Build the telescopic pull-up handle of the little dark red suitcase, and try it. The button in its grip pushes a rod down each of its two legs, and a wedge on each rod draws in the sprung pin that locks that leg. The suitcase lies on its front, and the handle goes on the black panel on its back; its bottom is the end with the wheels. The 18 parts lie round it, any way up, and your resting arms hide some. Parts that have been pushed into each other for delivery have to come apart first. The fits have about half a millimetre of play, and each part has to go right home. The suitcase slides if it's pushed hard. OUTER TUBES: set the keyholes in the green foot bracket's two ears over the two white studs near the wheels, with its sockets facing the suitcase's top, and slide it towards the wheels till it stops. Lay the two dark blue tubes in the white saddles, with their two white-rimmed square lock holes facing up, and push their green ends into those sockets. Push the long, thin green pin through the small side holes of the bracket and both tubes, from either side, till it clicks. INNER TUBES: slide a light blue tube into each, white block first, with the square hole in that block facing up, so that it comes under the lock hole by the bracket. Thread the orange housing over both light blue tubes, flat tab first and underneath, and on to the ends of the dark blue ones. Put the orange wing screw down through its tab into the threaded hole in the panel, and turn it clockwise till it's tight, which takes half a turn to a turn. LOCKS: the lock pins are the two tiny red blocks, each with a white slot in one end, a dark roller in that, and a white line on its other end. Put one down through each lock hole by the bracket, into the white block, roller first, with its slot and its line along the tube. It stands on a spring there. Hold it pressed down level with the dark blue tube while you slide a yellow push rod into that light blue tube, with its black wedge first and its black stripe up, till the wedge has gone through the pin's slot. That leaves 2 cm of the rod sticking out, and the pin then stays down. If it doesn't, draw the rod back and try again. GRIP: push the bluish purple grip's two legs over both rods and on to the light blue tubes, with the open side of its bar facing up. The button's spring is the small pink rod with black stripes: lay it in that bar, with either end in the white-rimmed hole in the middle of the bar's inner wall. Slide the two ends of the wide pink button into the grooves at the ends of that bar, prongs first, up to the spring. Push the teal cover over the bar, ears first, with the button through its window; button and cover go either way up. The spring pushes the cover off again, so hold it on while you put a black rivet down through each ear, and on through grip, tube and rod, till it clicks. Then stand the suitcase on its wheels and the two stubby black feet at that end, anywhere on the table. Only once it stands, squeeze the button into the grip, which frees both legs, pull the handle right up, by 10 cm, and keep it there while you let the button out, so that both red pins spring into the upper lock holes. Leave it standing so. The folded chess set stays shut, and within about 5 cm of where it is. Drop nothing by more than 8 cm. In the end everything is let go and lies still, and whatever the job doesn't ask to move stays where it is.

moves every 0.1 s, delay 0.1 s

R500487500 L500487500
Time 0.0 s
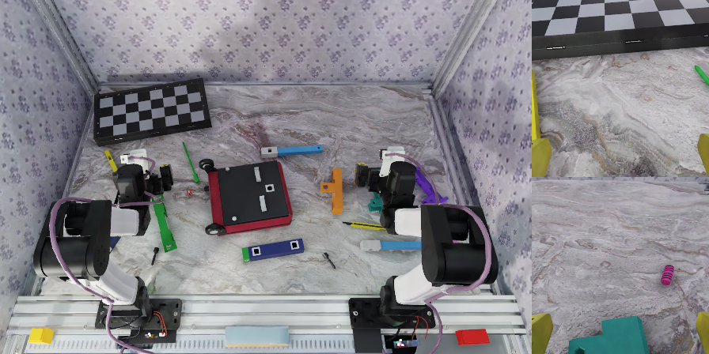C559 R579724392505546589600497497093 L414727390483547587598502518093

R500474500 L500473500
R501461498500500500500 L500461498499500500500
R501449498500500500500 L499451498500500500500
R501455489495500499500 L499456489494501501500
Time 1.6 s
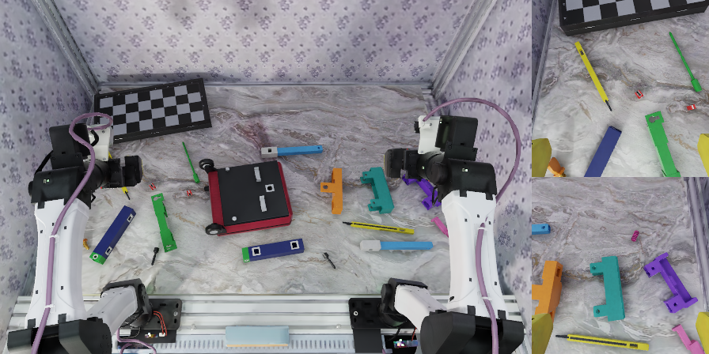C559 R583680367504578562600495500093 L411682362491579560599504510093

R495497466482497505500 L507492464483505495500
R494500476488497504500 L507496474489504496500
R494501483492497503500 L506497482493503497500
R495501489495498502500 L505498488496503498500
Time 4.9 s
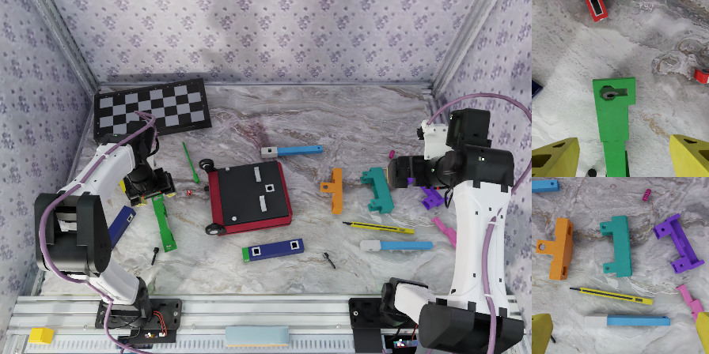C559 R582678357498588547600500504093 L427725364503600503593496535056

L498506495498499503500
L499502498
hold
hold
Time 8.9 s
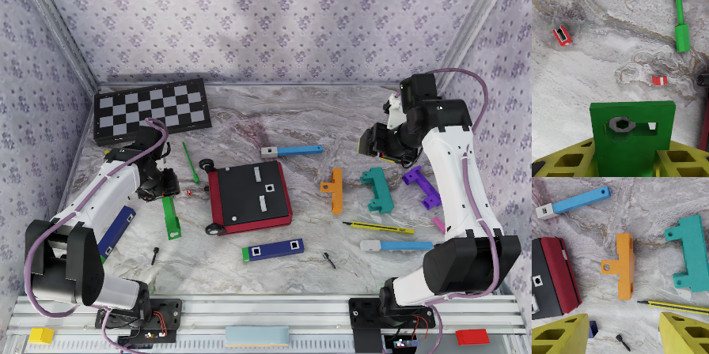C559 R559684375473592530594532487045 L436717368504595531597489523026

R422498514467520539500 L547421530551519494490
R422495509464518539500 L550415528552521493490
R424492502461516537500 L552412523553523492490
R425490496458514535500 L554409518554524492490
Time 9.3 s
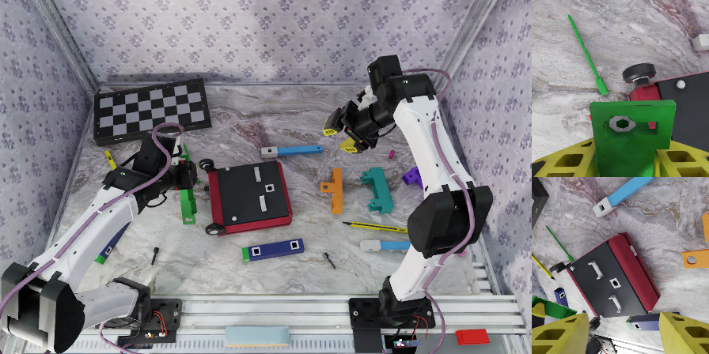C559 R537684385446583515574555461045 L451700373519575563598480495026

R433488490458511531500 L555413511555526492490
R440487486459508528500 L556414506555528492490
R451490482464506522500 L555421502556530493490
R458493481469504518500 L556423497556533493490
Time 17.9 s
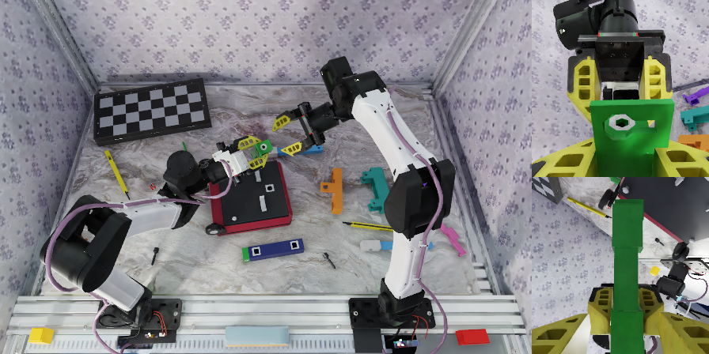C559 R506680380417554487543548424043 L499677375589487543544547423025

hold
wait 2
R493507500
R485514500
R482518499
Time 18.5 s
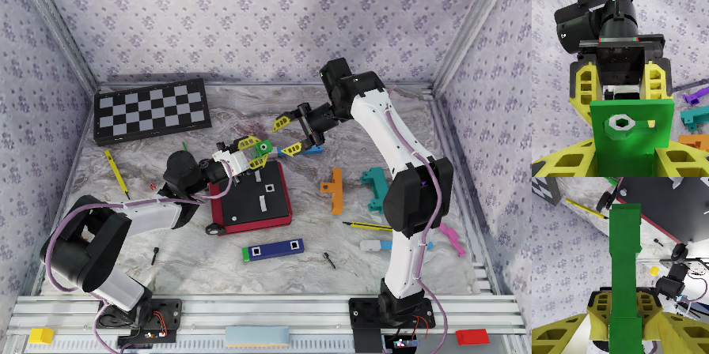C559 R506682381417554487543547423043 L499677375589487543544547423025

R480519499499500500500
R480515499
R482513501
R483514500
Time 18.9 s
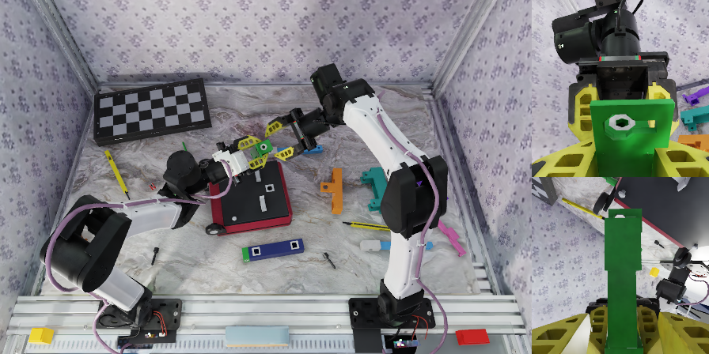C559 R501686380417553485544547423043 L499677375589487543544547423025

R483513500
R487512500
R492509500
R495509501
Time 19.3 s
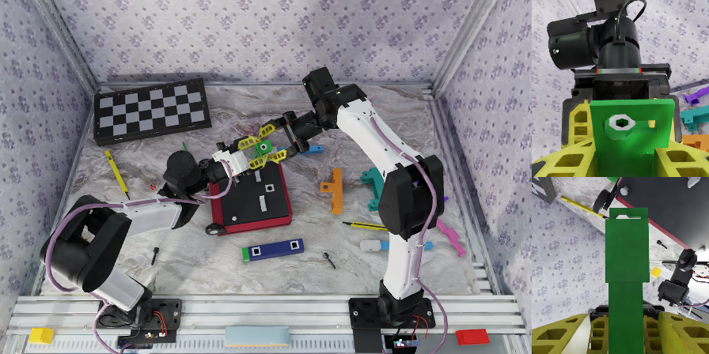C559 R497687380416552485543547423043 L499677375589487543544547423025

R497509501
R497508500
R497508500
R497507500
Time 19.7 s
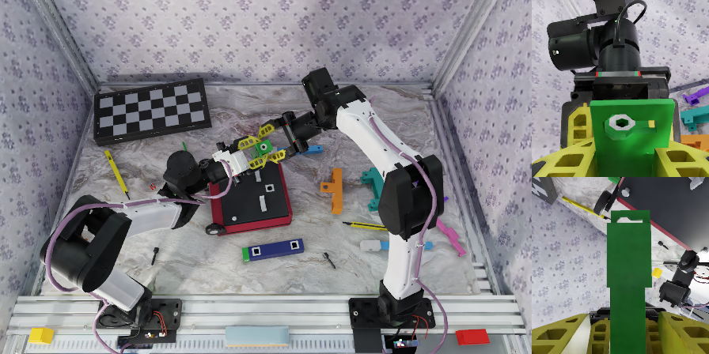C559 R497688380416552485543547423043 L499677375589487543544547423025

R498504500
hold
hold
hold
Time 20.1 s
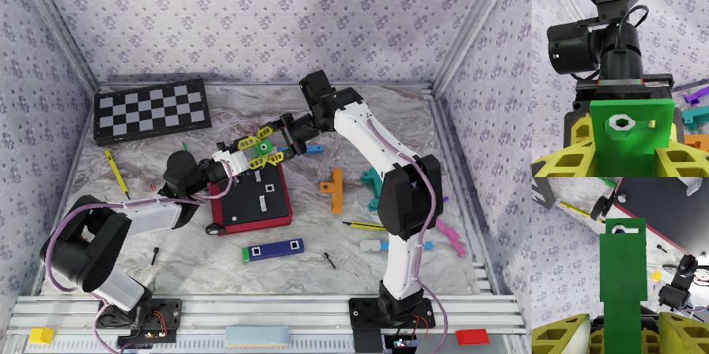C559 R496690380417554486543546422043 L499677375589487543544547423025

hold
R501498499
R500498499
R500498499
R500498499
R500498499
hold
hold
R500498499
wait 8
R500499499500500501465
R500499499500500501465
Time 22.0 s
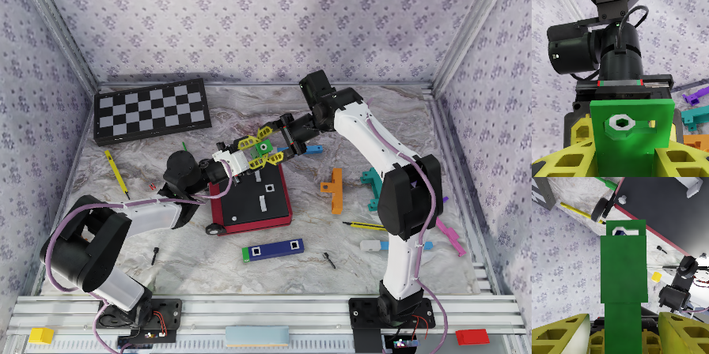C559 R496690380417554486543546422026 L499677375589487543544547423025

R501499499500500501483
R501499499500500500490
R501499499500500500490
R500499499500500500490
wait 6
L500499500500499500521
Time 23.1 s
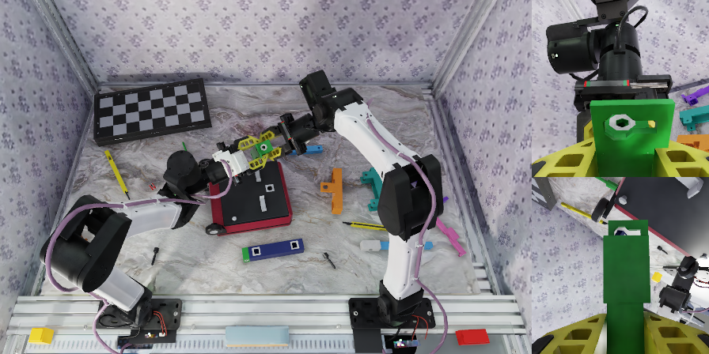C559 R496690380417554486543546422020 L499677374589487543544546423025

L500499500500499500521
L500500499500500500515
R500498500 L501500498
R500498500 L501500497
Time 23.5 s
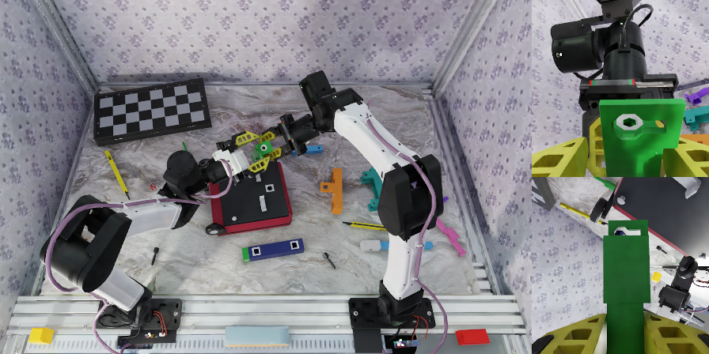C559 R496690380417554486543546422020 L499677375589487544545546424044

R500498500 L501500497
R500498501 L492501493
L482503489
L475505484
L473507482
L479506482500503500500
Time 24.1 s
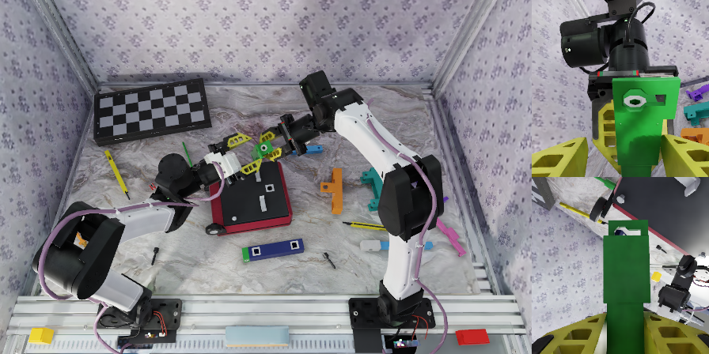C559 R496690380417554486543546422020 L492678373588487546547547425045

L483505484500503500500
L491505487499504500500
L496504490498504500500
L499504493498504500500
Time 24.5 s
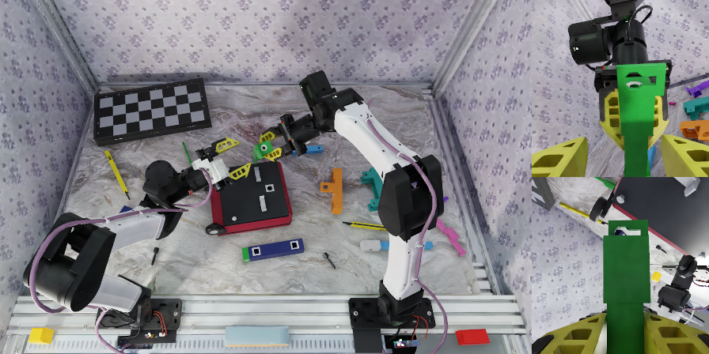C559 R496690380417554486543546422020 L488678371588486546546548426045

L500505493497503500500
L499505494497503500500
L499505494497502500500
L499505495498502500500
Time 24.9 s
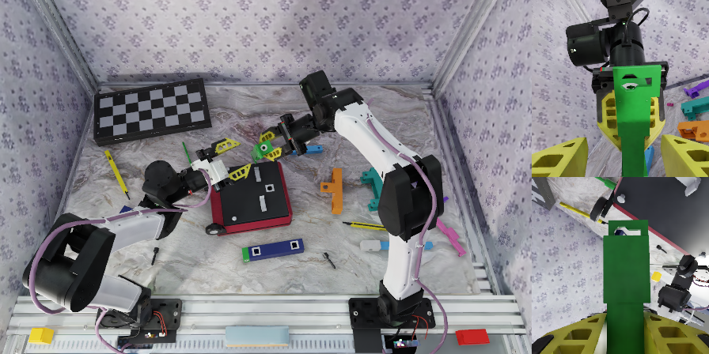C559 R496690380417554486543546422020 L488678370588486545545548425045

L500504497
L500502499
hold
hold
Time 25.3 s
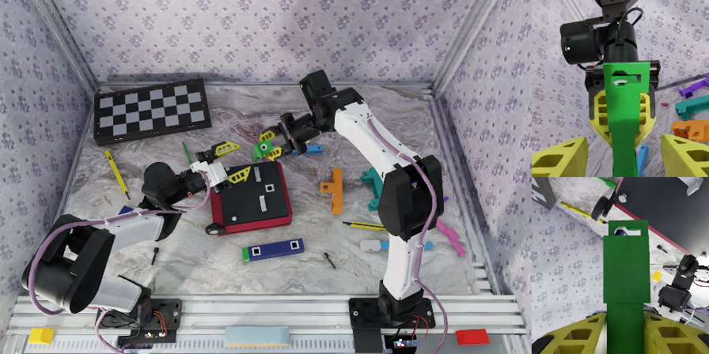C559 R496689380417554486543546422020 L488678369589487543544547423045

hold
hold
R500501500 L491500503494497500500
R500501499 L481498506489494500500
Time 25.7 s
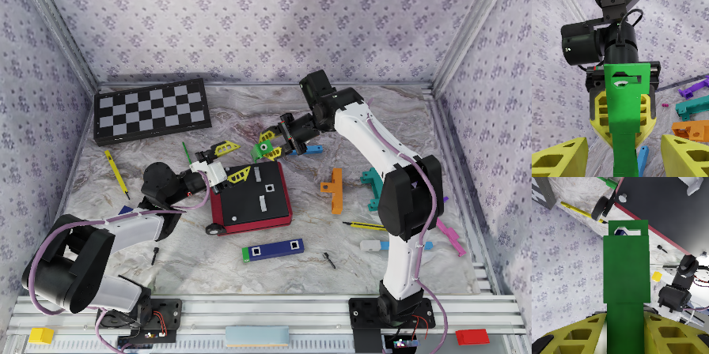C559 R496689380417554486543546422020 L488678369589487543544547424045

L469496509482489500500
L463498511476486500500
R494501498505497494490 L460505514469483501500
R488500496511495489490 L457511518465481501500
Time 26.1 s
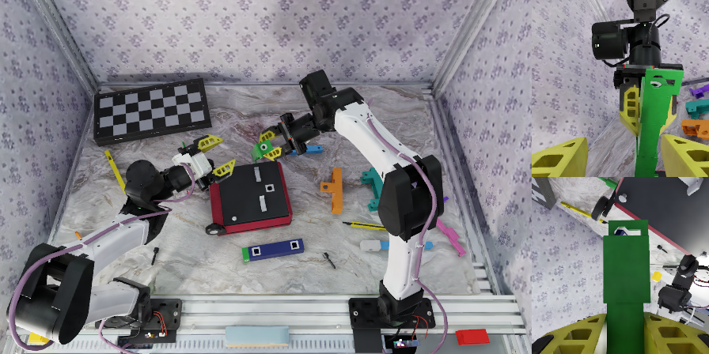C559 R496689380417554486543546422020 L478673370584489553553539425045

R481504494520490481490 L455512520464479501500
R478514492524487474490 L453510518464477501500
R481527493527486469490 L450511514464476502500
R486539497528486465490 L448512510464475502500
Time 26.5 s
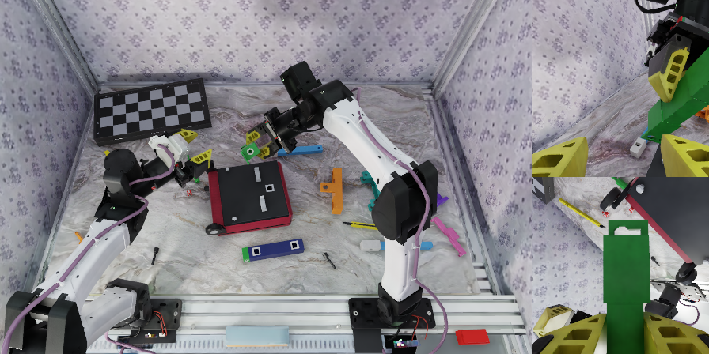C559 R489683376426567492557556439020 L463672375571506570568518429045

R492547500529485463490 L444514505464474503500
R494546504531485463490 L443517499464473503500
R495545506533483463490 L442518490463472505500
R495542508535483464490 L442518483463472506500
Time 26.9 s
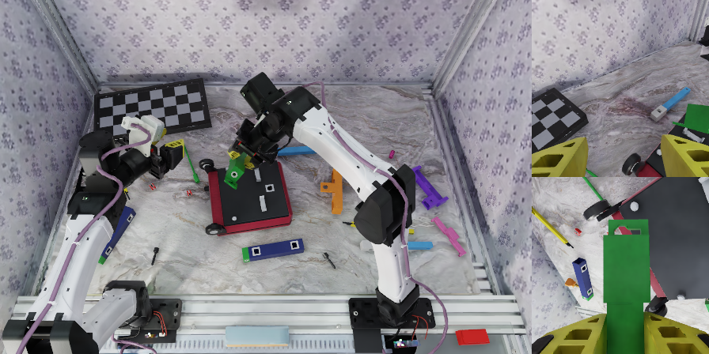C559 R481691371452588506583547471020 L443672378547533582587498451045

R495541509535483465490 L442518472462472507500
R495540511536483466490 L442523465460472508500
R495539513533485469490 L448526455459474509500
R495540514531487471490 L454526448459477510500
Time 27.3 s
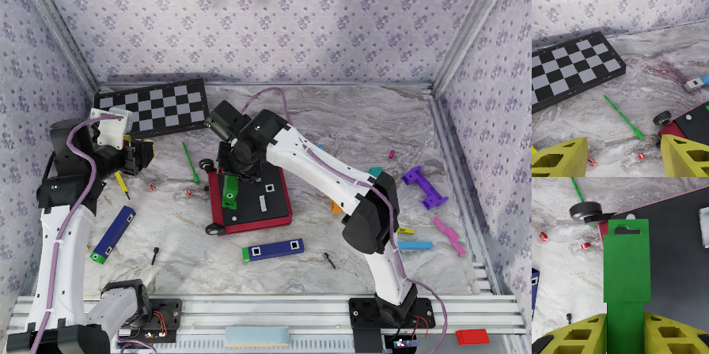C559 R477697368472593524595530499020 L427673373523556580597493477045

R496537516527490476490 L465523444463482509500
R497534516523492480490 L472520444466485509500
R499532517518495485490 L483516450472490507500
R499531517514498489490 L489512457476493506500
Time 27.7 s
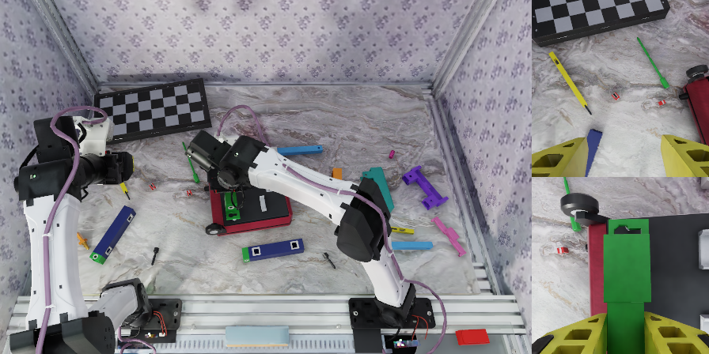C559 R475704367484590541598510516020 L416677361505579562600495498045

R500532516510500492490 L494508469483496505500
R500533514508501494490 L496505479488498504500
R499528512506501494490 L498502486492499503500
R500523510505501494490 L499500490494500502500
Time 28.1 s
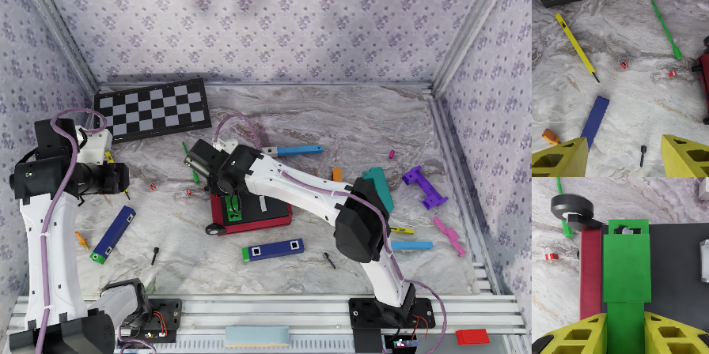C559 R475709368487588546598505518020 L414679354500586551600498503045

R500518510505500495490 L499498492495500501500
R500516509505500495490 L499498492496500501500
R501516509505501495490 L500498494497501501500
R502517508505501495490 L501500494
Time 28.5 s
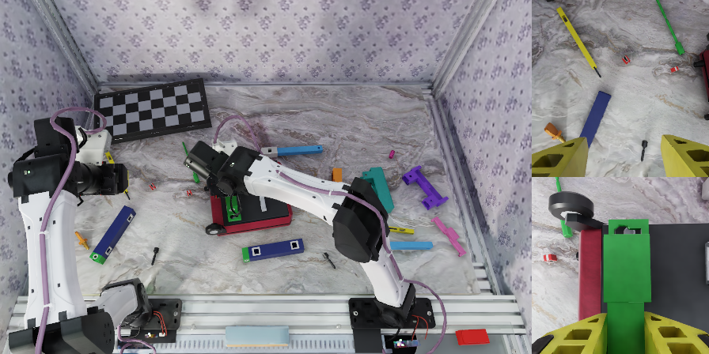C559 R475710369487588546598505518020 L414679353499588548600499504045

R502516507504501495490 L500500497
R502512504503500496490
R500505503
hold
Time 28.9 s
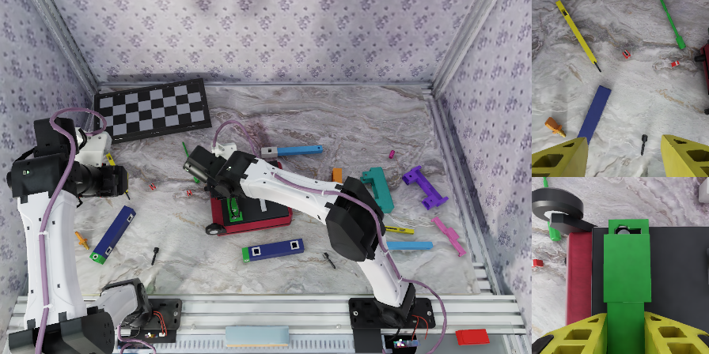C559 R476715370491587549598500518020 L414679352499589546600500504045

R500498501
R500498500
hold
hold
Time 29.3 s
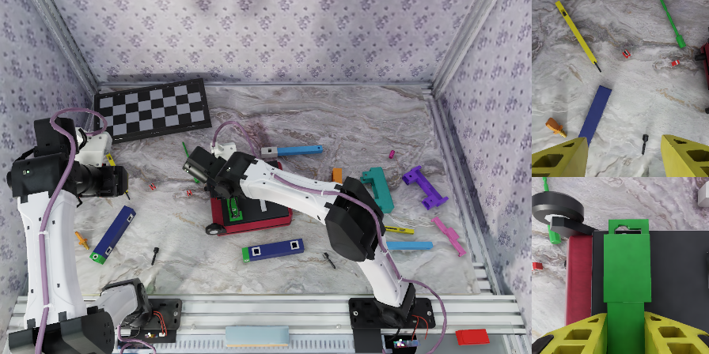C559 R475715371491586550598500518020 L414679352499589546600500503045

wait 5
R501500498
R501500497499501499490
R501500497
R501500497
R501500498
hold
hold
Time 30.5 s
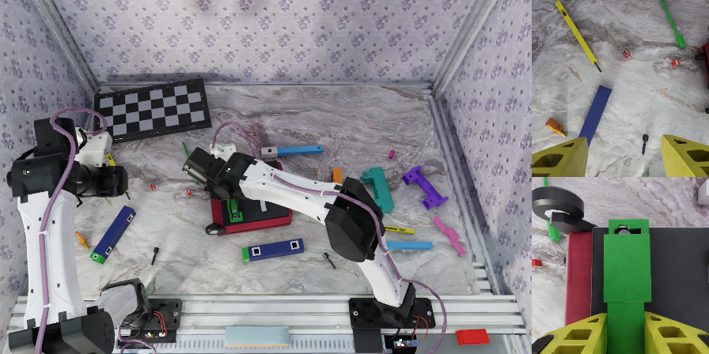C559 R475715370491586550598499518020 L414679352499589546600500503045

hold
hold
hold
hold
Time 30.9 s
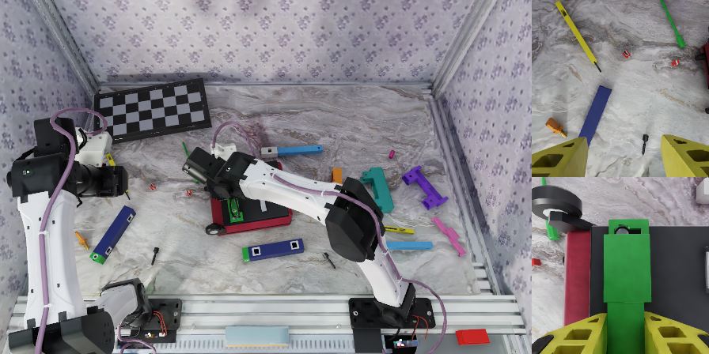C559 R476714370492586550598499518020 L414679352499589546600500503045

hold
hold
hold
hold
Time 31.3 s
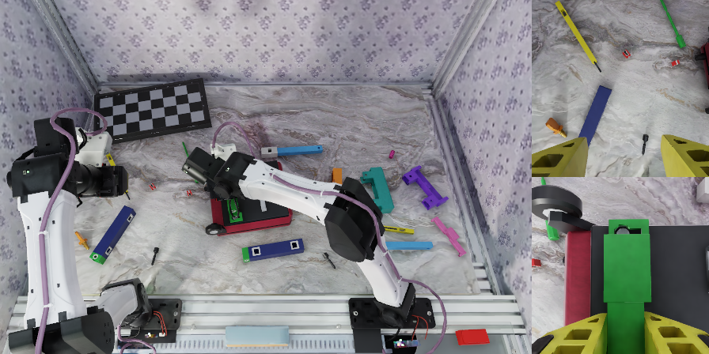C559 R476715370492587549598499517020 L414679352499589546600500503045

hold
R500501501
R500503501
R501505502
R502507503
R502509503
R502511503
R502512502
R502513502
R501511503
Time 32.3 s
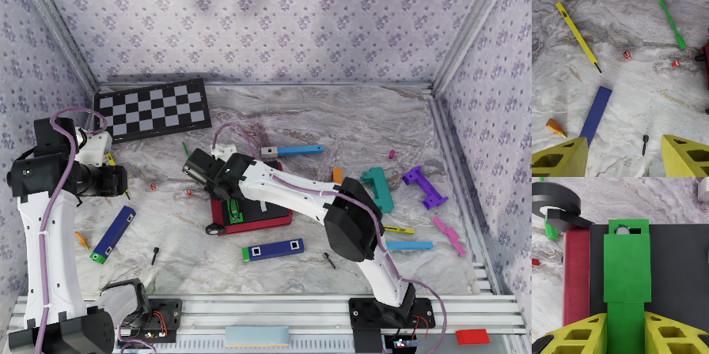C559 R476716370492586550598499517020 L414679352499588547600500503045

R501510502
R501508502
R502508502
R502508502
R502508502
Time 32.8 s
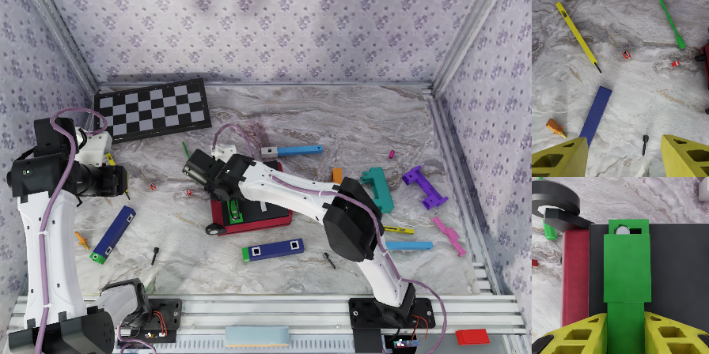C559 R476717370492586550598499517020 L414679352499588547600500503045

R501506502
R501504502
R500504501
R500504500
R500504500
R500504500
R500504500
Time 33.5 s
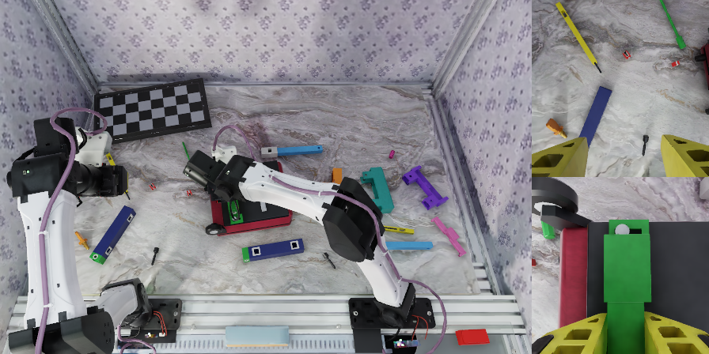C559 R476717370492586550598499517020 L414679352499588547600500503045

R500504500
R500504500
R500504500
R500504500
R500502501
R500500501500500501490
R500500501500500501514
R500501501500500501506
hold
R500498501
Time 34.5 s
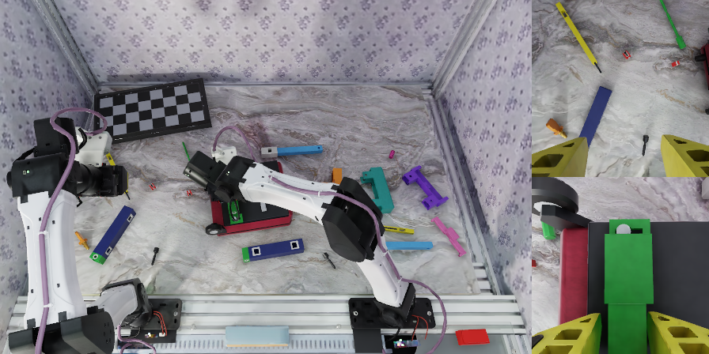C559 R475718370492586550598499517027 L414679352499588547600500503045

R501497500
R501498500
R501498500
R497498499
R494498497
R491498497
R489498496
R490500496
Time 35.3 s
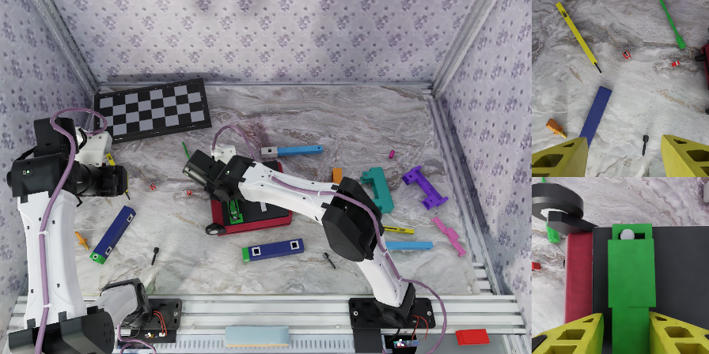C559 R474717371491586551598501517026 L414679352499588547600500503045

R490502494
R490502493
R490502493
R496502494
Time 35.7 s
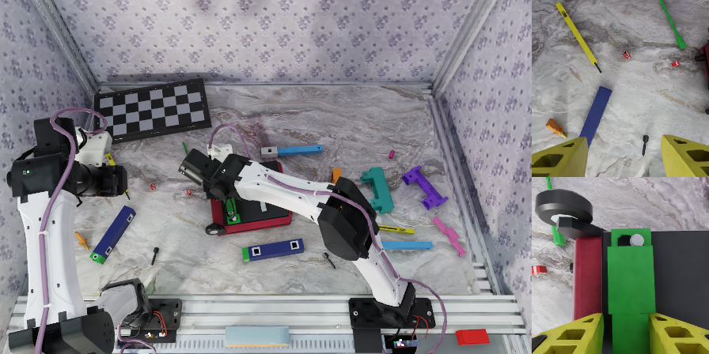C559 R472717371491586551599501517026 L414679352499588547600500503045

R503502496
R504502497
R503502496
R501500496
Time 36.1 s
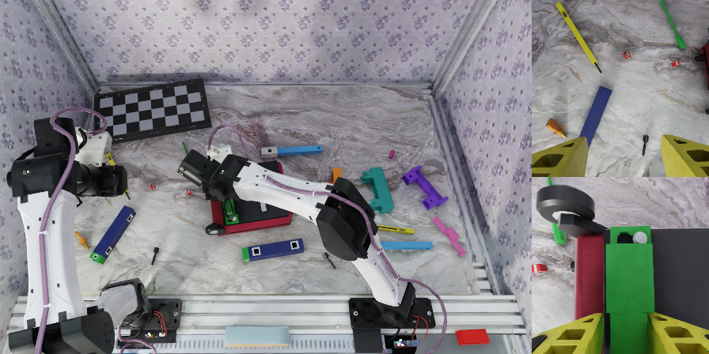C559 R472718371491586550599500517026 L414679352499588547600500503045

R501499496
R501499497
R501499496
R501499497
R502499497
R502499498
R501499498
R500497498
R500497499
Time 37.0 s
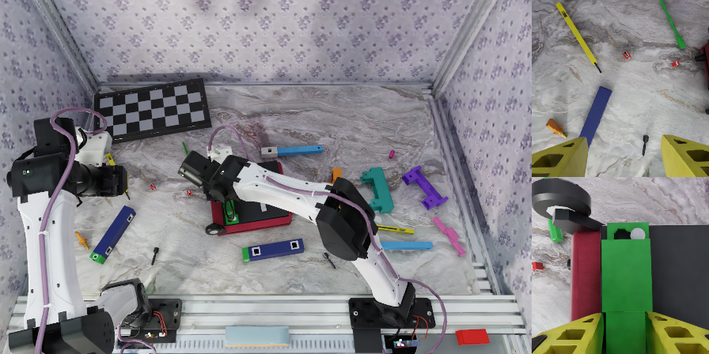C559 R473718371492586550599500517026 L414679352499588547600500503045

R500497499
R497497497
R493496495
R491496495
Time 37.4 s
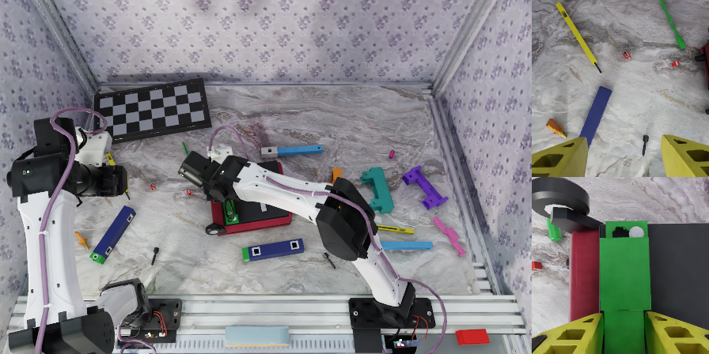C559 R473719370492587549599499517026 L414679352499588547600500503045

R488495497
R490496500
R493499502
R497502503
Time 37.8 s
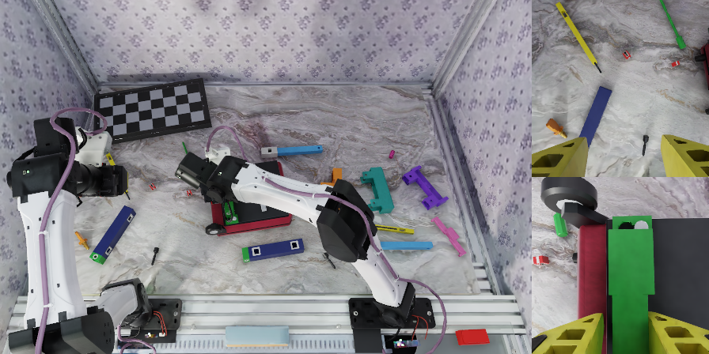C559 R472716369492587549599499517026 L414679352499588547600500503045

R501503505
R501503505
R501503504
R498498505
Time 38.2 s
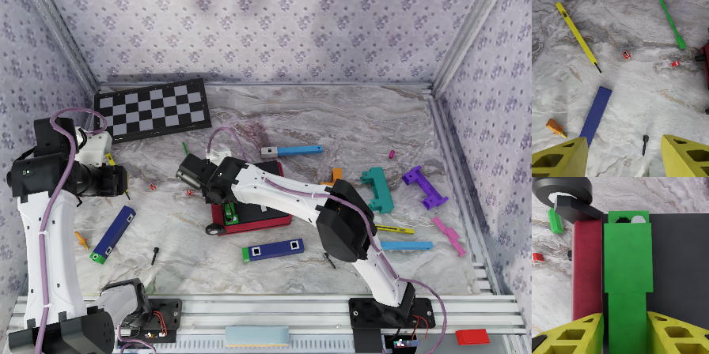C559 R473718368493587549599498517026 L414679352499588547600500503045

R497497505
R497497505
R497497505
R497498504
R496497504
R497497503
